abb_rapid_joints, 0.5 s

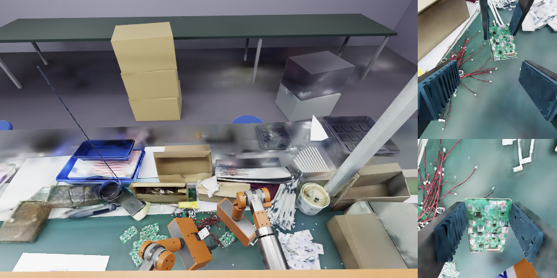R joints 107 -110 -95 -74 -18 93 60, 338 -96 108, 0 0 -100, -77 -64 0, 43. L joints -65 -108 127 -107 5 62 38, 306 -1 149, 33 -57 -75, -86 -50 0, 61. Torso joints 359. Base. Camera 60 -1 954, 69 0 -73, -1 -100 0
T_ROB_R: MoveAbsJ [106.8,-110.5,-94.5,-74.2,-18.0,93.4,59.7], vmax, fine, tool0;
T_ROB_R: g_MoveTo 43.4;
T_ROB_L: MoveAbsJ [-65.3,-108.4,127.1,-107.3,5.0,61.7,37.7], vmax, fine, tool0;
T_ROB_L: g_MoveTo 61.0;
Set_torso [358.9];
Set_base [0.0,0.0,0.0];

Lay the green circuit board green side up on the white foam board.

T_ROB_R: MoveAbsJ [107.6,-113.7,-94.2,-72.7,-20.8,93.0,70.6], vmax, fine, tool0;
T_ROB_R: g_MoveTo 0.0;
T_ROB_L: g_MoveTo 61.6;
